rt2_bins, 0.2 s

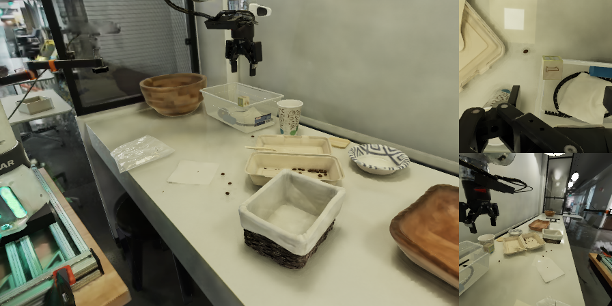R 701 10 222, -1 0 -100, 5 100 0, 88. Camera 31 -670 413, 58 67 -45, 74 -67 -5

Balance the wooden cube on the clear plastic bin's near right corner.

1 128 128 128 128 128 128 0
